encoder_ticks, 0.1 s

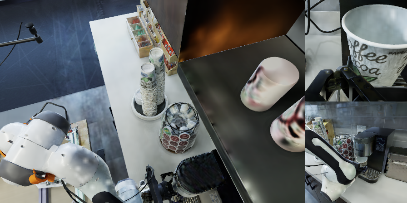R joints -38 18 0 -133 134 117 20, 598 -286 89, 99 4 -14, 4 -100 0, 69. Camera 420 -375 1054, 14 50 -86, 96 -28 -1
1620,2257,2047,534,3569,3383,2276,69

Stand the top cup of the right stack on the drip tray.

1619,2258,2045,533,3567,3384,2275,69
